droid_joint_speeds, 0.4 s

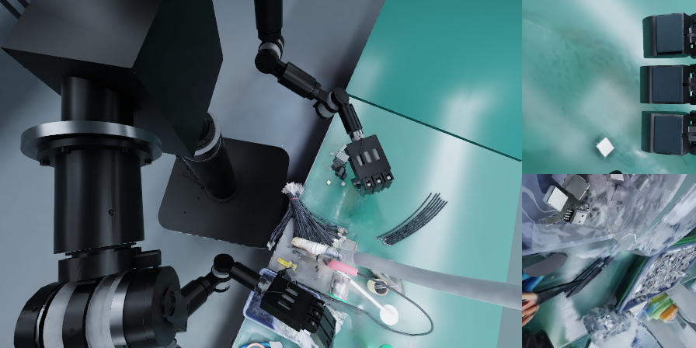R joints 90 -57 -139 -63 90 -84 -87, 408 -486 56, 6 -63 -78, -50 66 -57, 109, tips -111 -46 142, -155 -167 132, -131 -189 131, -105 -208 124. L joints -99 -95 -107 59 -81 -50 -58, 522 -3 67, 0 12 -99, 92 -38 -5, 24, tips -112 69 128, -96 97 125, -74 117 126, -51 134 117. Torso joints 42. Base. Camera 254 -320 920, -6 31 -95, 98 19 0

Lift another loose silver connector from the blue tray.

[-0.04, 0.02, 0.06, -0.16, 0.06, 0.00, -0.07, 0.13, 0.000, 0.004, 0.002, 0.018, 0.019, 0.007, 0.018, 0.021, 0.008, 0.016, 0.020, 0.008, 0.00, 0.00, 0.00, 0.00, 0.00, 0.00, 0.00, 0.80, 0.000, 0.000, 0.000, 0.000, 0.000, 0.000, 0.000, 0.000, 0.000, 0.000, 0.000, 0.000, 0.000, 0.000, 0.000, 0.000]
